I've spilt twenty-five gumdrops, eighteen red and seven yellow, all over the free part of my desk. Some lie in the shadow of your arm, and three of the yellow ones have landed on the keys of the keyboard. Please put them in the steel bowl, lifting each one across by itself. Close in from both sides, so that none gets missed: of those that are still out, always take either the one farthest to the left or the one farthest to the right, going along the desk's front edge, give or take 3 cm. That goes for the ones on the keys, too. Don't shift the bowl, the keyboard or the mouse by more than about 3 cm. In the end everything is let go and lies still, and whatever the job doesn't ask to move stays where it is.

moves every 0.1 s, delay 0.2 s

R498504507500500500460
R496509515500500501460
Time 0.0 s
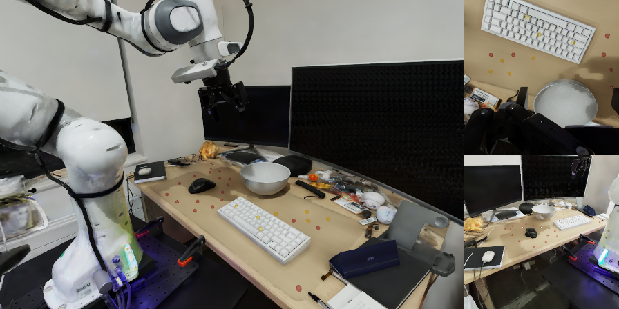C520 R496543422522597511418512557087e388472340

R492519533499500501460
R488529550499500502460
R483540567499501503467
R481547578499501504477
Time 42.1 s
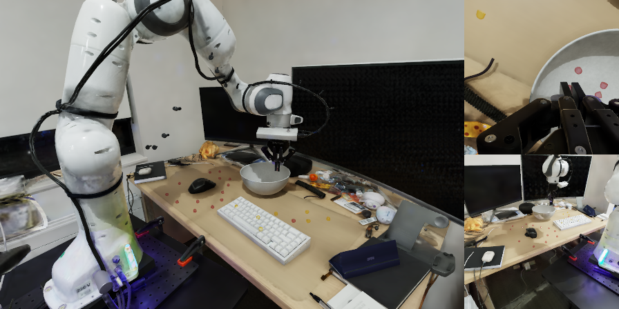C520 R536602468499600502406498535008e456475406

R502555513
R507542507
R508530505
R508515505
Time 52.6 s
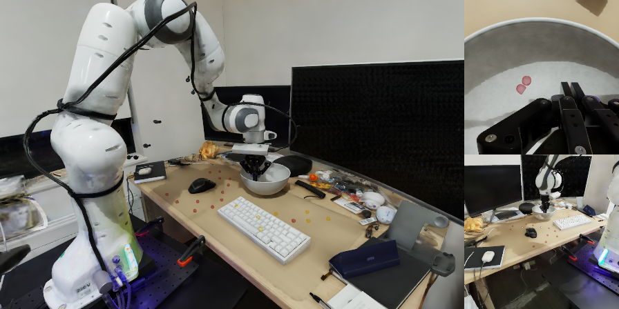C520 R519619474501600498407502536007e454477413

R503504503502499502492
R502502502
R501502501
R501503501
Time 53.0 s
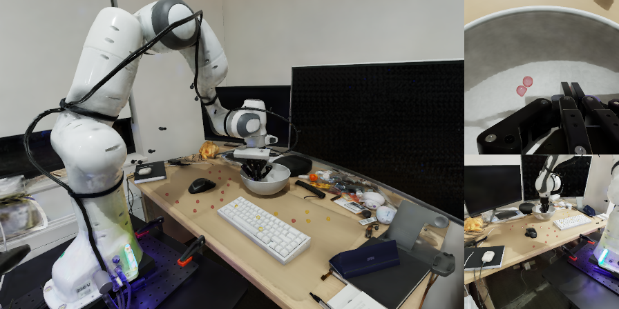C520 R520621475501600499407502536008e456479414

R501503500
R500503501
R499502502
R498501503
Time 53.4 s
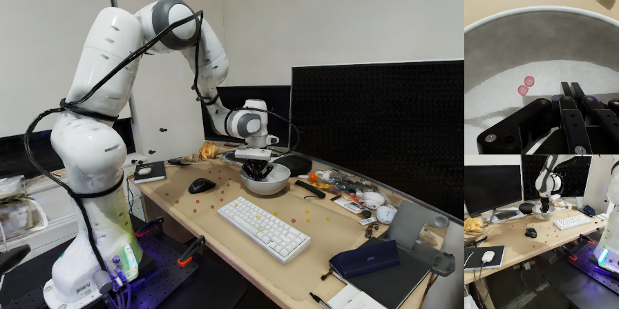C520 R521622475500600500406500535007e456480414

R498500502
hold
hold
hold
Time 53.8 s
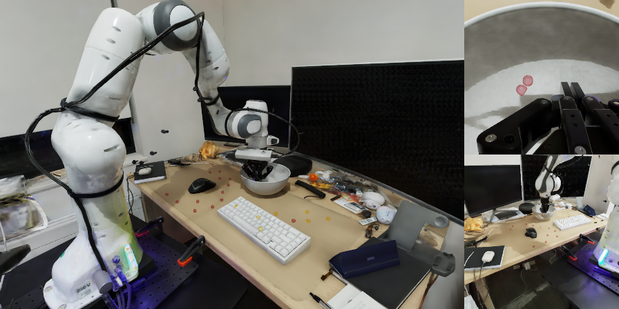C520 R521622476499600500406499535007e457480414

hold
R500499499500500500524
R500499500500500500524
R502492497500500500522
R505485495500500500513
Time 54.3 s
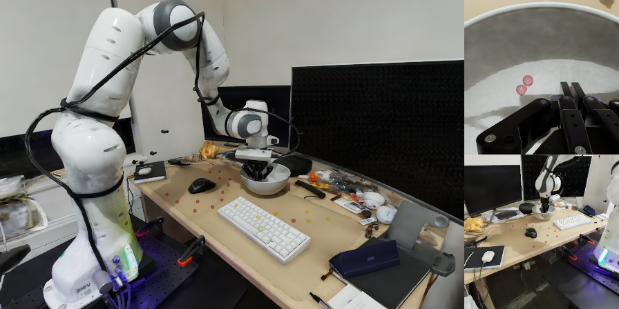C520 R521622475499600500406499535018e457480414

R513469487
R518455479
R530443465
R538436455
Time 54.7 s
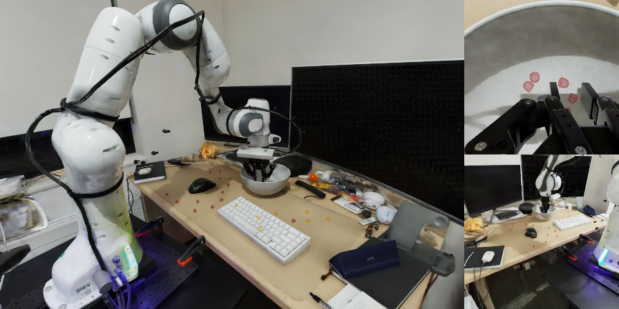C520 R526616473500600501406500535031e456477410

R548446444
R554460437
R557484435
R558503436
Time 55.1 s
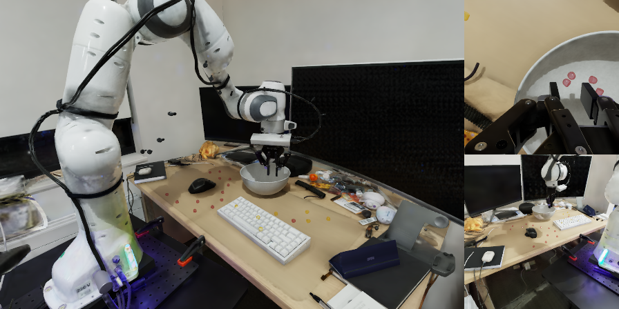C520 R542601458501600502406500535031e457474403

R558521440
R559535444
R556543451
R554547456
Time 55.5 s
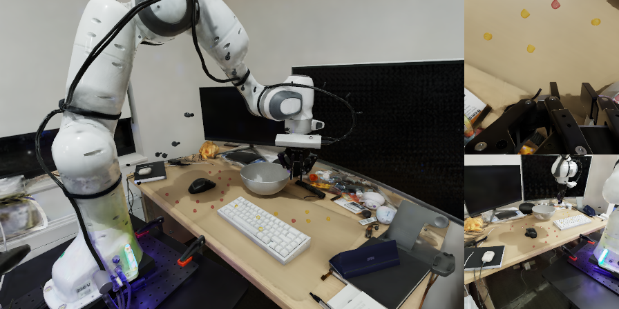C520 R557603440501600502406500535031e463477399

R547544466
R542539473
R533530482
R526522488
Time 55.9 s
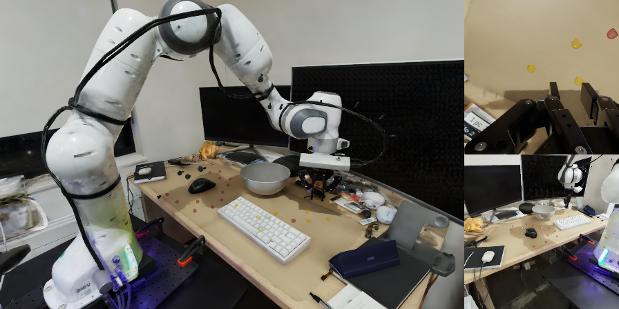C520 R571617426498600501406498535031e474487398

R518512495
R512506499
R508502501
R505500500
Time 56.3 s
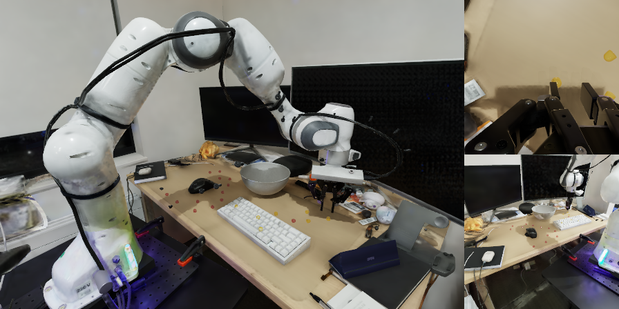C520 R575621424498600501406498535031e479491397

R504501500
R503501500
R502501500
R502502499
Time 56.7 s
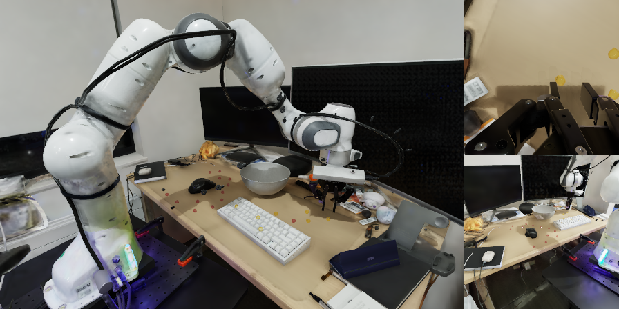C520 R576621424499600501406498535031e479492398

R501501499
hold
hold
hold
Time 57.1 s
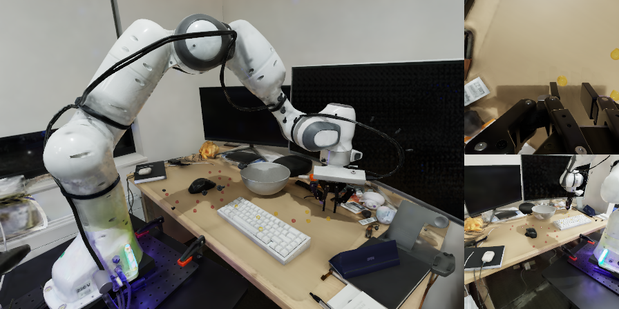C520 R576621424499600501406499535031e479492398

hold
hold
hold
hold
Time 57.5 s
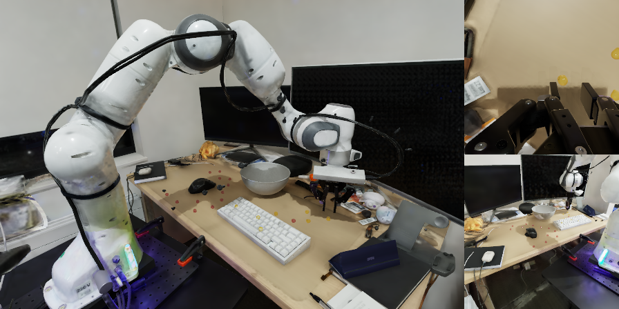C520 R576621424499600500406499535031e479493398

R501504500
R503509501
R504516501
R504522501
R503523501
R503521501
R501515501
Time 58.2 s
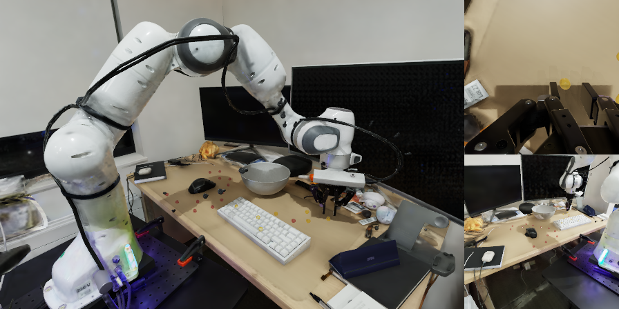C520 R577627424499600500406499535031e481495399

R500510501
R500504501
hold
hold
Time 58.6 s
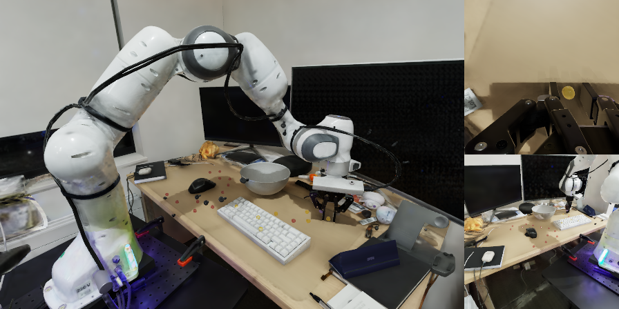C520 R577630424499600500406500535031e482497400

hold
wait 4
R499500501500499500469
R499501501500500500469
R499501501500500500473
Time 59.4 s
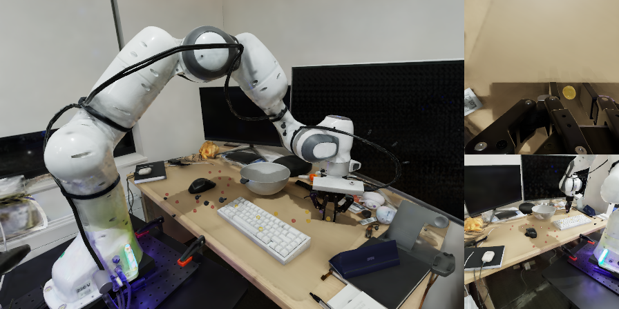C520 R577630424500600500406500535027e482497400

R499501500500500500483
R500501499500500500492
R500501499500500500495
R500501499500500500495
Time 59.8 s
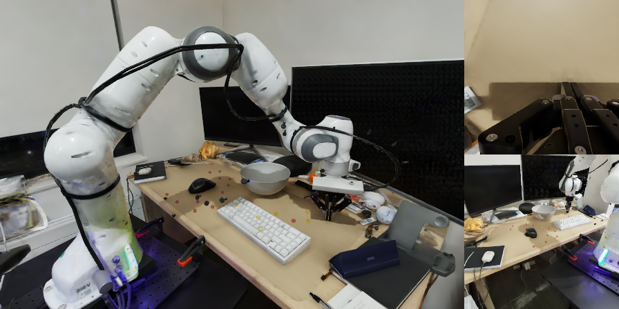C520 R577630424500600500406500535005e482497400

R500500499500500500495
R499492500
R498484502
R492466510
R484449519
R469436533
R454428543
R440432553497501502495
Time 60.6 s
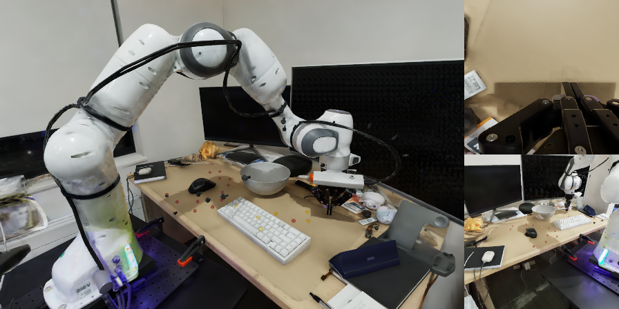C520 R577622430501600502406501534005e478493400

R433438556497501502495
R428453558497502502495
R427464558496502502495
R429486556496502502495
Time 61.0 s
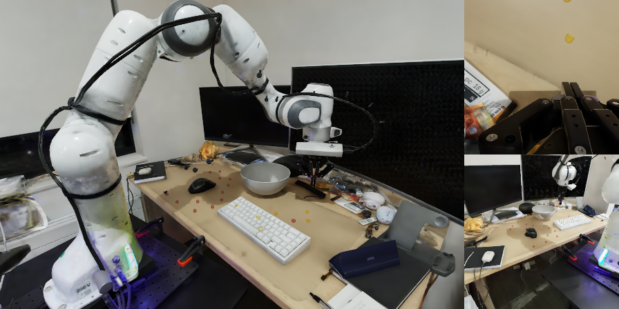C520 R564604450501600504405500532005e468483403

R432502555496503502495
R444527543496503501495
R456545533496503500495
R474553518497502499495
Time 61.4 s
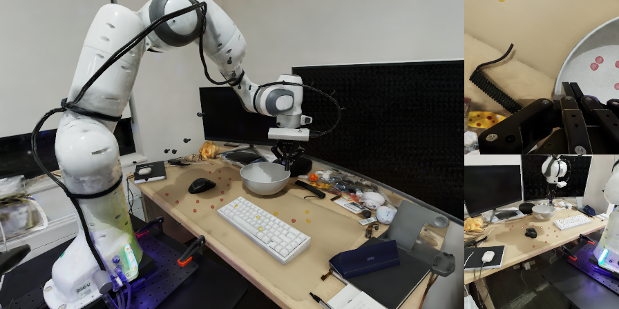C520 R544602471499600503405498532005e461479408

R486556508497502499495
R496546500498502499495
R500534497498502499495
R501518498498502498495
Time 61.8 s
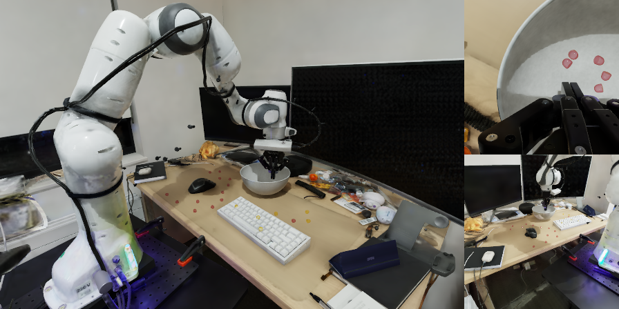C520 R537618476498600502405498533005e462483413

R502506499498502498495
R502499499498502498495
R502496499498502499495
R502496499498502499495
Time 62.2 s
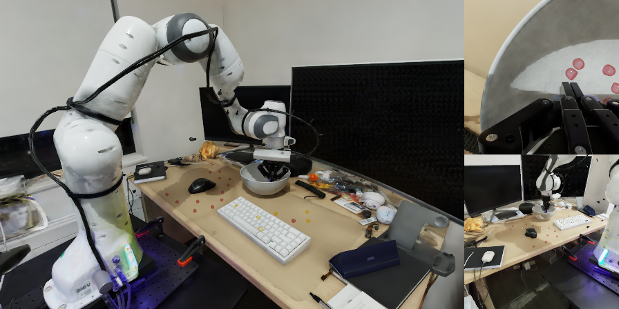C520 R537623476498600502406498533005e464487415

R502497499498502499495
R501497498
R500498498
R499499498
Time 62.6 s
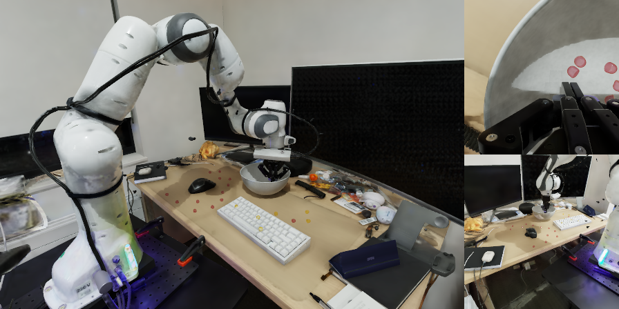C520 R537623476499600501406499534005e464487415

R499499498
R499499498
R499499497
R499499498
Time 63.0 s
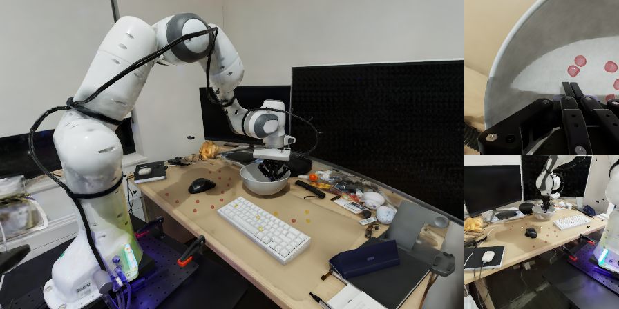C520 R537622476500600501406500535005e464487416

R499499499
hold
hold
hold
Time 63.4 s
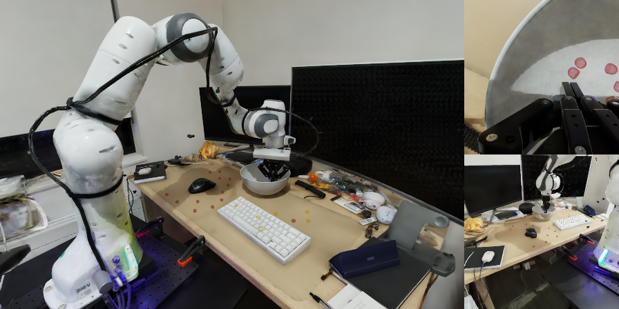C520 R537622475499600500406500535005e464487416

R499499500500500500526
R500499499500500500526
R496492502500500500524
R493485505500500500514
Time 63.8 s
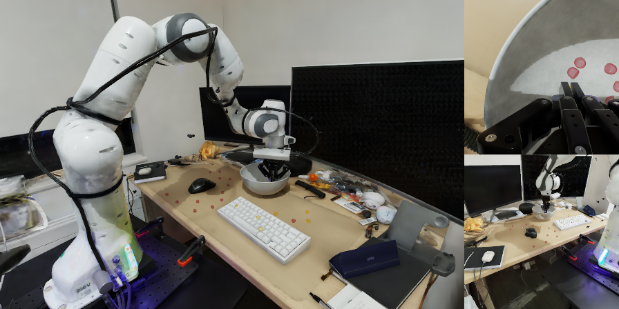C520 R537622476499600500406500535017e464486416

R483470512
R474458518
R459449528
R447444534
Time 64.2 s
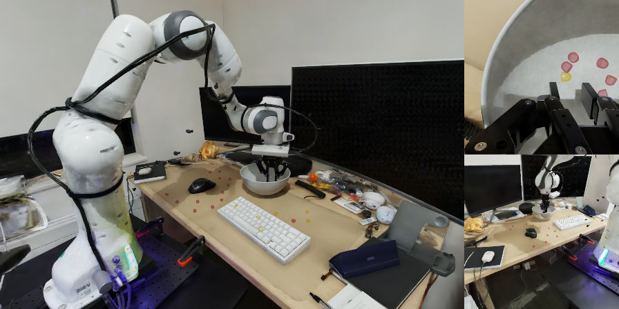C520 R535617479499600500406499534031e460483415

R434452540
R427461544
R423479546
R423493547
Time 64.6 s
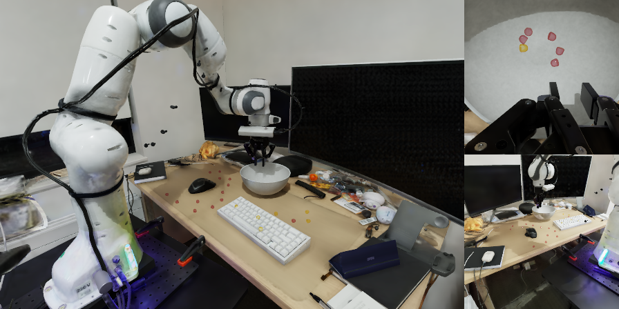C520 R519600492500600500406500534031e451477415

R425508547
R427519547
R431529548
R434538550
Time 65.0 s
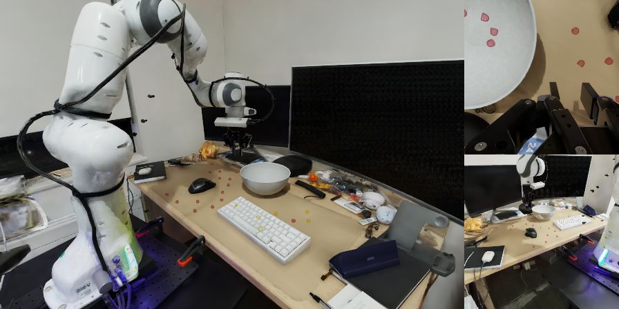C520 R495598508500600499406500534031e443475418

R442545551
R450549552
R461547546
R470545541503501500500
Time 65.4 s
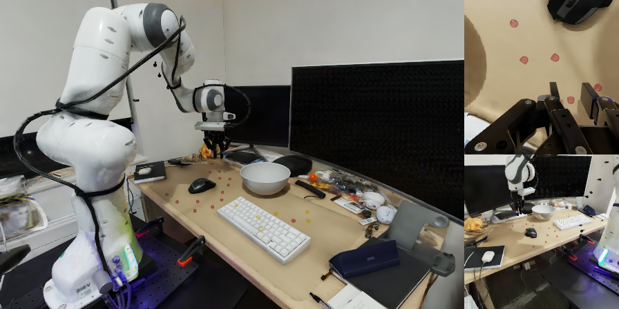C520 R472608521500600497406500534031e439480427

R480537533503501500500
R487530527503500500500
R495521520503500500500
R499514516503500500500
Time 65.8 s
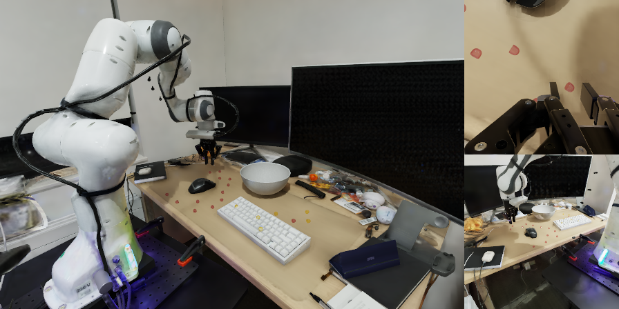C520 R465617527500600497406501534031e438485433

R501509512503501500500
R501507511503501500500
R500507510503500500500
R500508509503500500500
